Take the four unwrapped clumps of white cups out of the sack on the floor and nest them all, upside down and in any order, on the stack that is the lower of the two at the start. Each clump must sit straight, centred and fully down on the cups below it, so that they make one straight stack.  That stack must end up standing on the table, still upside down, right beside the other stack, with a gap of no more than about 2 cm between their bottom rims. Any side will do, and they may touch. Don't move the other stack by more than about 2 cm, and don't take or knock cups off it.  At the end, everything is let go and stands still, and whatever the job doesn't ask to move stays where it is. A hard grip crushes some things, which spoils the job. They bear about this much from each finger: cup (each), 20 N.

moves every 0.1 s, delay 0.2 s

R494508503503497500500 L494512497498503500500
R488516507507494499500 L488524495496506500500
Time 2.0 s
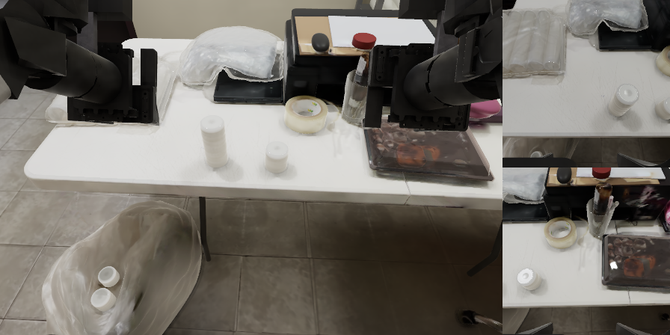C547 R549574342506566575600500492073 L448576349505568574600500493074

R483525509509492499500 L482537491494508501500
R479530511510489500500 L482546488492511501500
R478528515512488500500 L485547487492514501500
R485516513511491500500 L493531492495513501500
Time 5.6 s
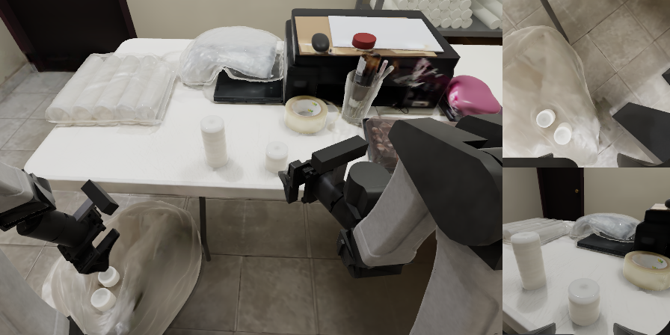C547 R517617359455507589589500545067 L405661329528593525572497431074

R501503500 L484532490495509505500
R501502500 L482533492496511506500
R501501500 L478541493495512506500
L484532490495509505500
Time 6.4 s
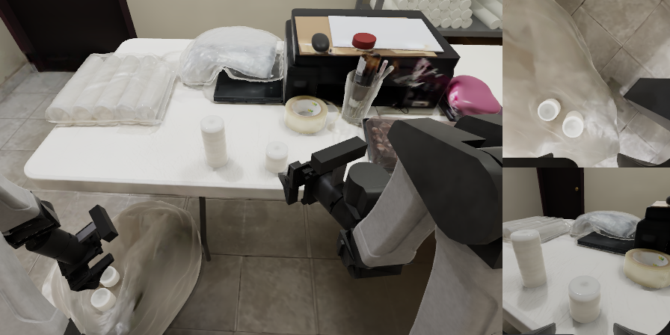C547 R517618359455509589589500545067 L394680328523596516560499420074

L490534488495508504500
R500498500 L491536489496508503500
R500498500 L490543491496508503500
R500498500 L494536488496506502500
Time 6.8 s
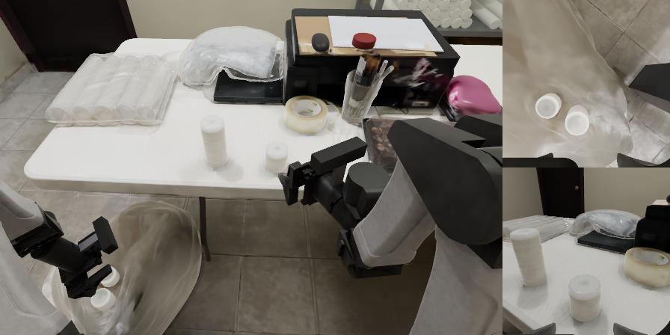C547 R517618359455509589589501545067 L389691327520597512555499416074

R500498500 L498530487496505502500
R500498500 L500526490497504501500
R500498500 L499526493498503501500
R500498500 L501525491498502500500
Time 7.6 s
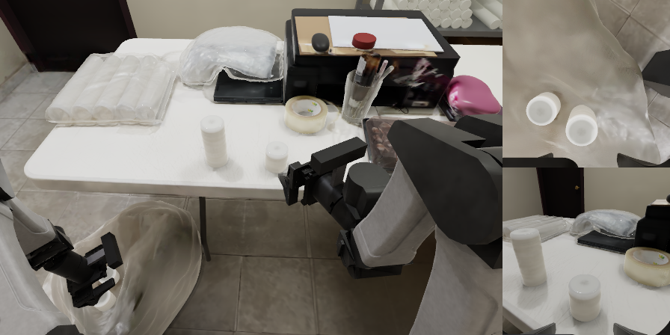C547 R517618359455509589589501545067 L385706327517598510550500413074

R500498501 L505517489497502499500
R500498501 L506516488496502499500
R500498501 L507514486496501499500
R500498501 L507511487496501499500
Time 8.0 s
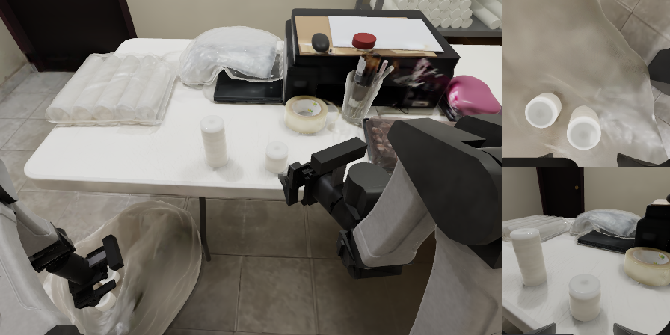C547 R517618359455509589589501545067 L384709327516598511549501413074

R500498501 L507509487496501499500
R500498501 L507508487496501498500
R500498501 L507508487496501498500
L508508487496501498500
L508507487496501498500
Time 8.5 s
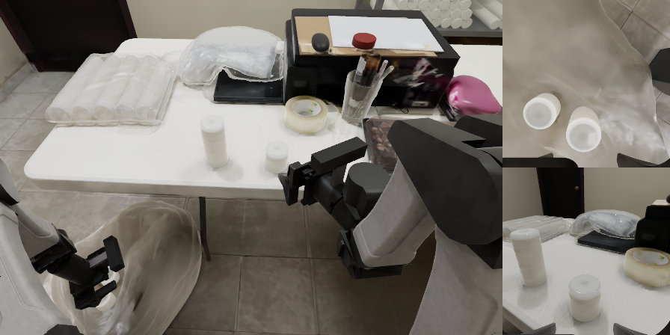C547 R517618359455509589589501545067 L384710327516598510549501413074

L506505490497501499500
L504502493
L503500496
L502500497
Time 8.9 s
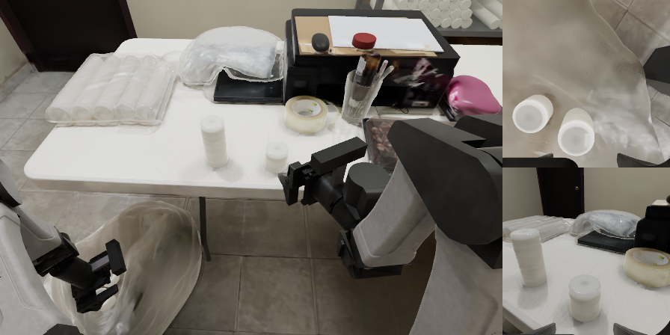C547 R517618359455509589589501545067 L385712325517598508548499412074

L501500499
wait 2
R499502503 L500502501500500499500
R498503505 L499504503501499498500
R498504506 L498505504
R497507507 L497506507
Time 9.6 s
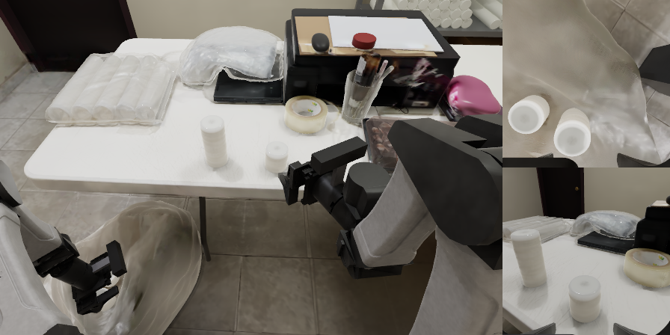C547 R517618359455508589589500546067 L386712324518598507548497412074

R497512507 L497506509502500498500
R498515506 L497505510
R498515506 L498506510502500498500
R498514506 L499506509502500497500
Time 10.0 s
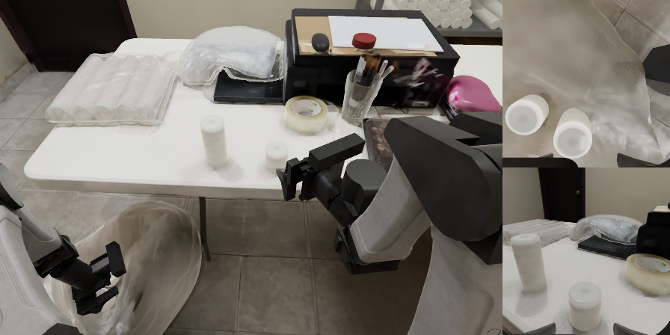C547 R516617361454506589589500546067 L385714324518598506548497412074

R498513506 L500506508502500497500
R498514506 L501507507502500497500
R498514507 L502508507502500497500
R498513506 L502508507502500497500
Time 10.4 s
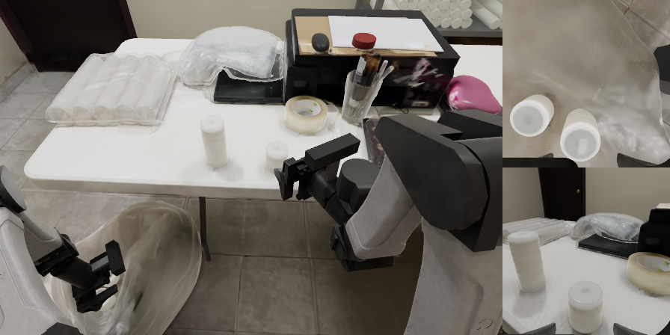C547 R515618363454507588589500546067 L383716326518598507548497412074

R498513506 L502508506503500498500
R498514507 L501508506503500498500
R498514507 L501507506503500498500
R498514507 L500508507503500498500
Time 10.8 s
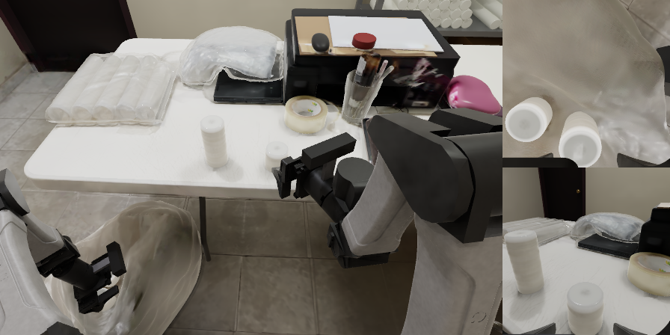C547 R514619365454506588589499546067 L384718326520598506548496412074

R497513507 L500508507503500499500
R498514506497501500500 L500507508503500499500
R497515506496501500500 L500508507
R497516506496501500500 L500508508503499499500
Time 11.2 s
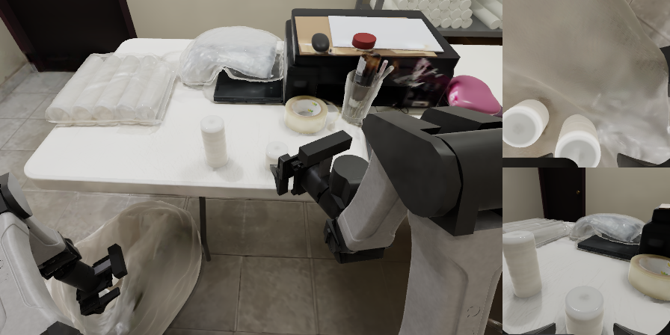C547 R513620367454505589589499546067 L384721326520598506548496412074

R498516506496501500500 L499507508503499499500
R498517506495501500500 L500507508503499499500
R498519506495501499500 L499508508503499499500
R498519505494500499500 L499508508503500499500
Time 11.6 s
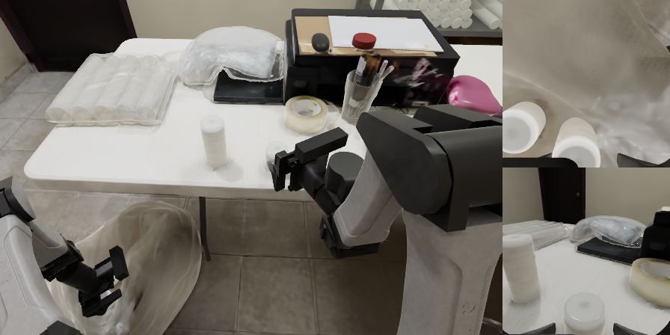C547 R512619369454504589589498546067 L384723325521598506548495412074

R497521505494500499500 L500508508503499499500
R498522505493500499500 L501508507503499499500
R497523504493500499500 L500507507503499499500
R497523504493501499500 L500508508503500499500
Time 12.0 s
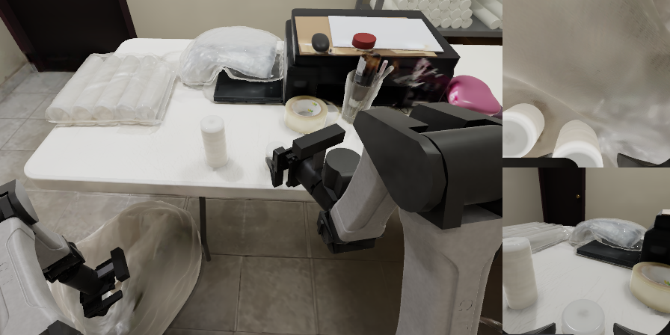C547 R511619372454503589589498546067 L384726325521598506548495412074

R497523505493501499500 L499509509503500499500
R498523505493501499500 L500508508503499499500
R499523505493501499500 L500508508503499499500
R499523505493501499500 L499507508503499500500
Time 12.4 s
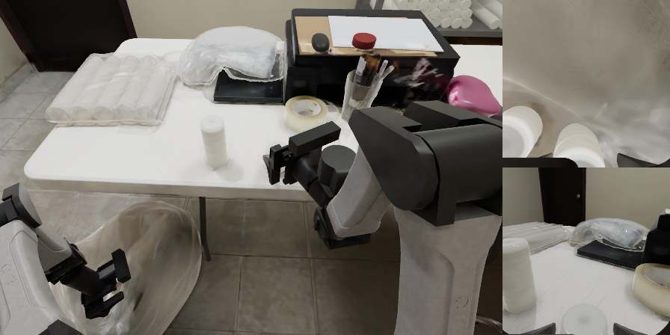C547 R510619374454503589589498546067 L384728326521598506548495412074

R498524504493501499500 L498507508503500500500
R498524502493500499500 L497505508
R500523500493500499500 L497503507
R501523499493501499500 L497501507
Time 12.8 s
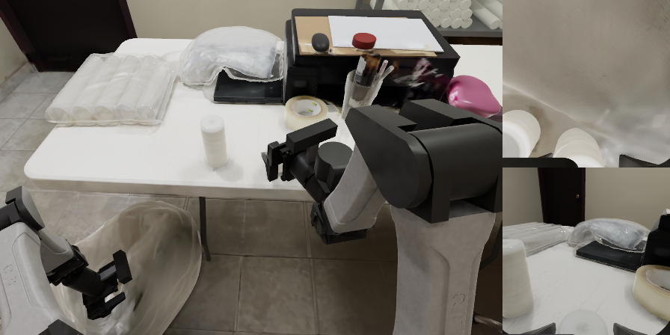C547 R509619376454503589589498546067 L385730326522597507548495412074

R501522498493501499500 L497501507
R501521498494501499495 L497501507503500501495
R501521498494500499495 L497501507503500501495
R501519498494500500493 L497500507503500501493
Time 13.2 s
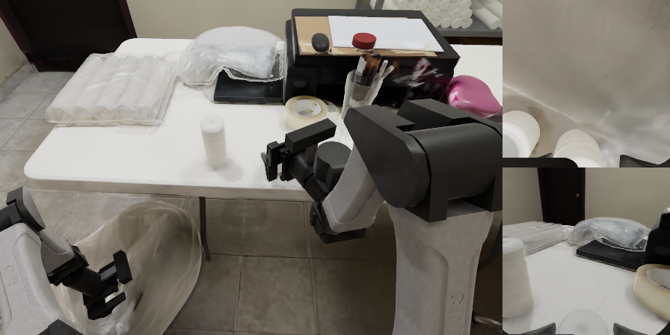C547 R509620376454504589589498546066 L385731326522597507548495412072

R500512499496500500493 L496499508502500501493
R500504500498500500493 L496499507502500501495
R500499501500500500493 L496499506502500501493
R500499500500500500493 L497499504501500501493
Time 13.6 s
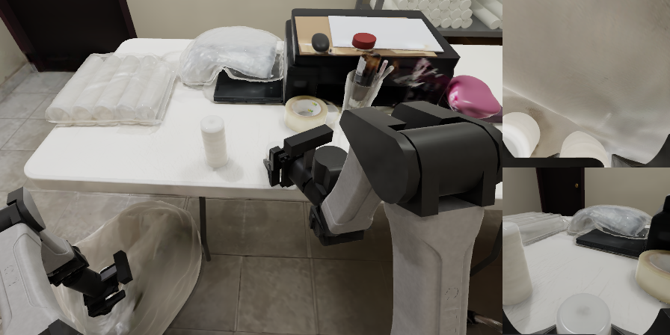C547 R509625376454509589589500546053 L385731326522597508548496412059

R500499500500500500495 L499500502500500500493
R500499500500500500493 L500499500500500500493
R500499500500500500507 L501500499500499500495
L503500497499500499493
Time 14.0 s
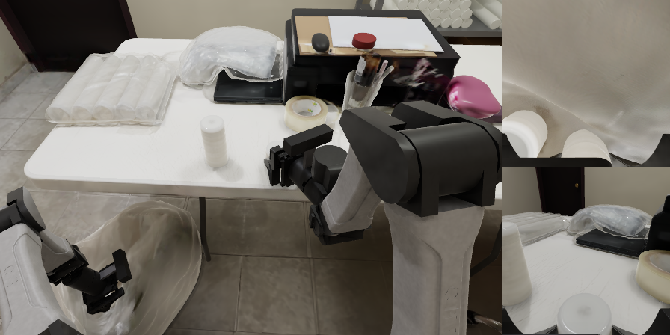C547 R509625376454509589589500546051 L383731328521597509548498412052

L503500496499500499507
L503500496
L504500496
L503500497
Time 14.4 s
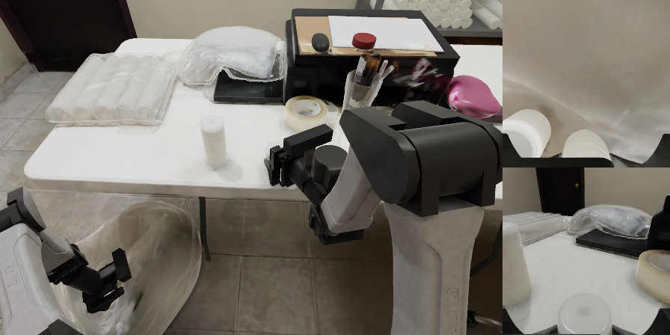C547 R509625376454509589589500546051 L383731329520597510548499412051

L503500497
L501500498
hold
hold
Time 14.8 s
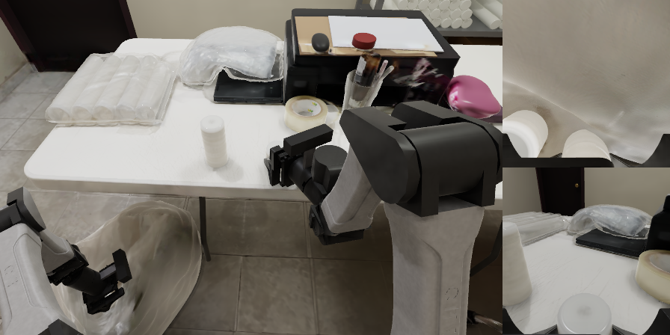C547 R509625376454509589589500546051 L383731328521597509548498412051

hold
R499486499 L491485511502500502500
R498472498500499500500 L481471523505500504500
R487469488501494501500 L479465525505500505500
R477469478503489501500 L477462527506499506500
R472481472501486501500 L478466525506499506500
R468496466499483500500 L483469517505500504500
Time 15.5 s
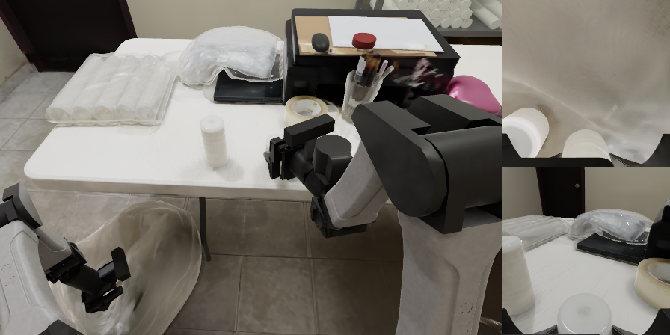C547 R508618375453509588588500547051 L383727328521597509548498412051

R467500465499482500500 L485470514504500504500
R468499466501482500500 L487470512503500504500
R465497466502481500500 L489466511503500504500
R464494466504481500500 L490463510502500503500
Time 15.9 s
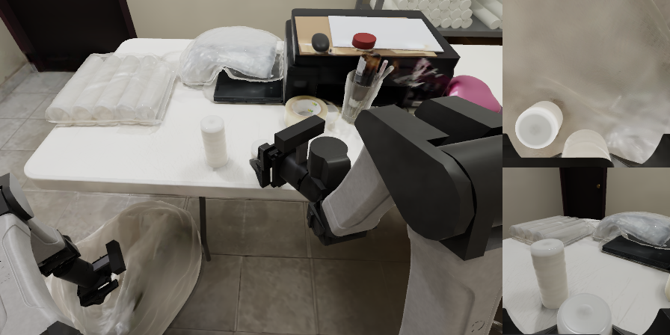C547 R499617366441511580580502560051 L382720330520597511548500412051

R466493468505482501500 L491463509502500503500
R464494469505482501500 L490460510502500503500
R464494471507482501500 L491456509502500503500
R465495473507482502500 L492456506502500503500
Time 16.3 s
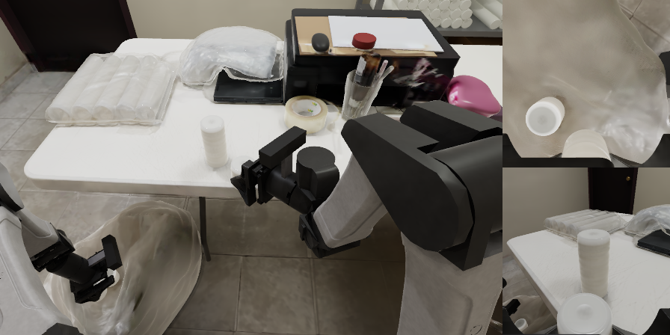C547 R488619356428513568569504573051 L382712330520597511548500412051

R464500473507482502500 L493453506502500503500
R463507474505482501500 L494451506502500503500
R462511475505483501500 L495450506
R461511479506482501500 L496449505501500502500
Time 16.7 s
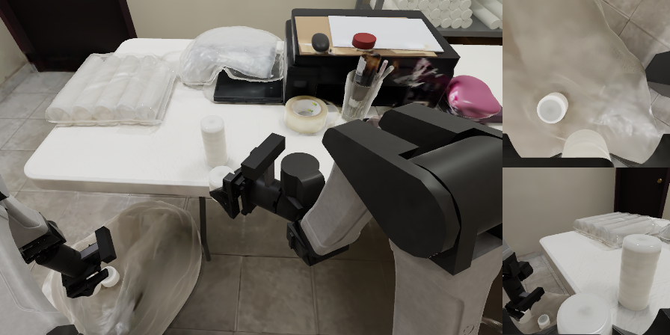C547 R477619348417511554555504583051 L383701329520597511548500412051

R460509485507482502500 L497448503500500501500
R463509488507483503500 L500451501
R463511488507482503500 L502450499499500500500
R463514487507482503500 L505450498
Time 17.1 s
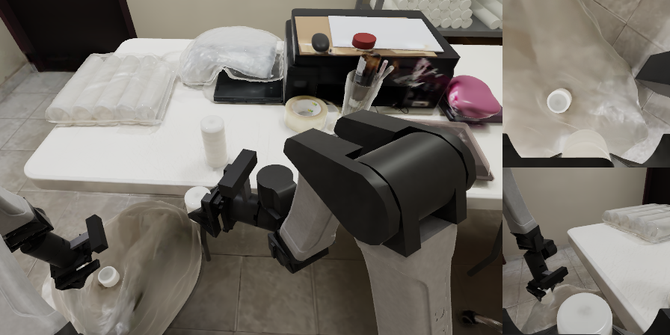C547 R465626340409513539540506592051 L382687330520597512548501412051

R464515488506482503500 L505451498498500500500
R465516488506482503500 L505450500
R466517489506482503500 L505450501
R467519489506482502500 L506449499
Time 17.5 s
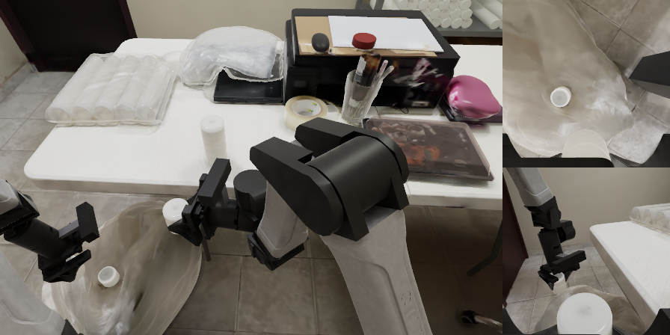C547 R454632337403511523524506597051 L384673329520597511548500412051

R467522488505482502500 L506448497498499500500
R467525487503481501500 L506448497
R468528486502481501500 L506449497
R481522488501486500500 L505447499
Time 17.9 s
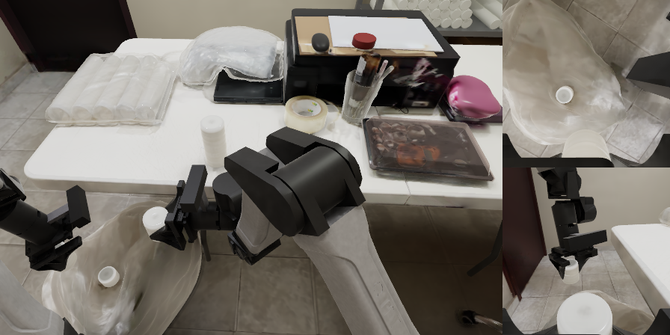C547 R442638336401508507507503600051 L385659329521597511547500412051

R493515489501491500500 L504445502499499500500
R501509491501495500500 L503443503
R501505495502497501500 L507444503500501501500
R502506497502498501500 L511445502500502501500
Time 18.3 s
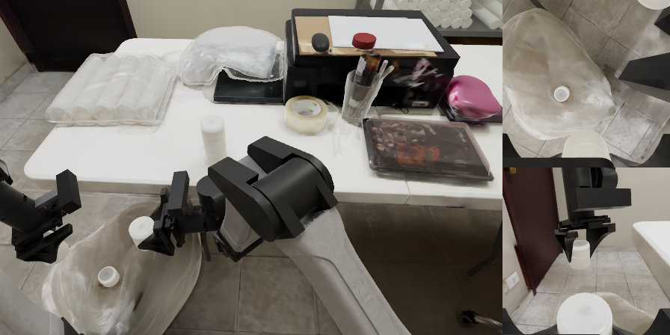C547 R436643333400508495495503600051 L387645328522597509547497412051

R502506498503498501500 L515446501499503501500
R501505498503499501500 L511459501
R500501499503499501500 L517463500500504501500
R499497501503500501500 L523464500500506501500
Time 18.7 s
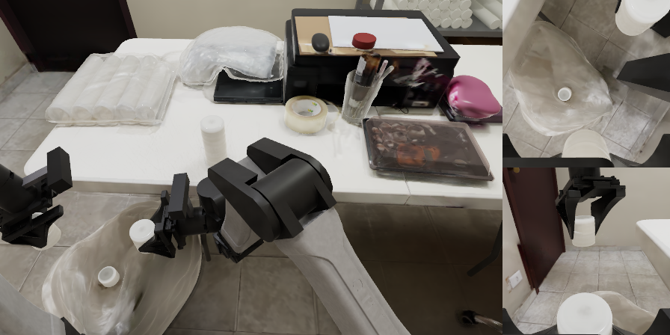C547 R436644332401509493493504600051 L390631329522597508544497410051

R499495502 L529460501500509501500
R499496501 L536467502501512502500
R500497501 L540476503502514502500
R500497501 L541486502502515502500
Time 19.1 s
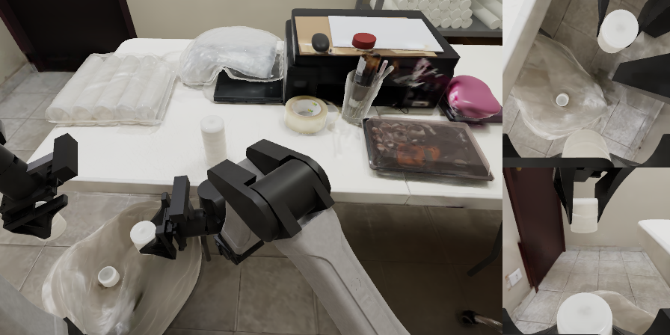C547 R436645332401508492493502600051 L397622330523597505537496407051

R500498501 L542495499500515501500
L542499499500515501500
L538500500501514501500
L526498502503509502500
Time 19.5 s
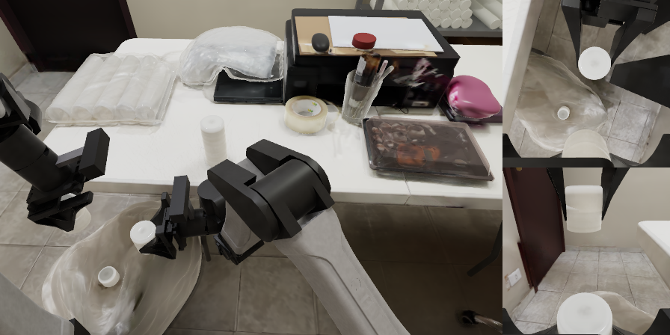C547 R436645332401508492493501600051 L412619331524597501521496402051

L519500504504504502500
L514502506505501502500
L514504507505500502500
L514503508505500502500
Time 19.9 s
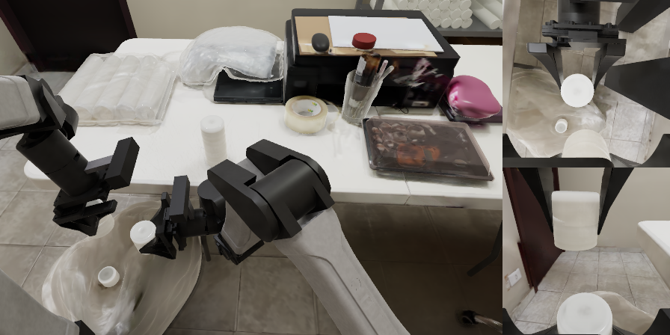C547 R436645332401508492493501600051 L422621329525597496509493401051

L511501509505499502500
L508500510505498502500
L507499509505498502500
L507500508505498502500
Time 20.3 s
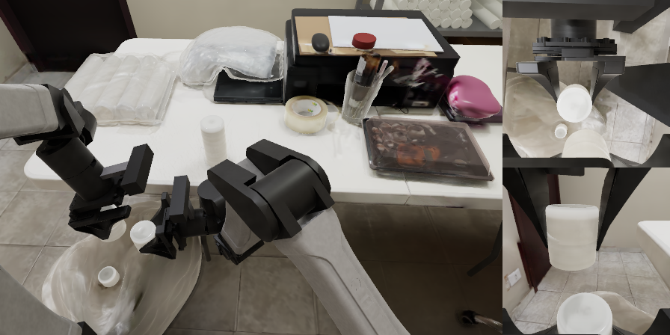C547 R436645332401508493493501600051 L426624329524597495507493400051

L507500506504499501500
L507500507504499501500
L504498507504499501500
L502497507504499501500
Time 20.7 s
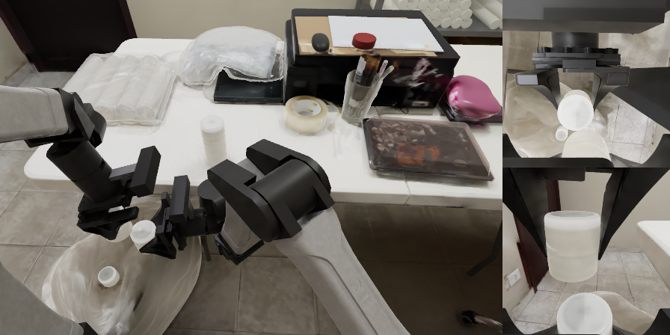C547 R436645332401508493493501600051 L429626330524597496507494400051

L501497506504498501500
L500497505504498501500
L501497505503499501500
L501496505503499501500
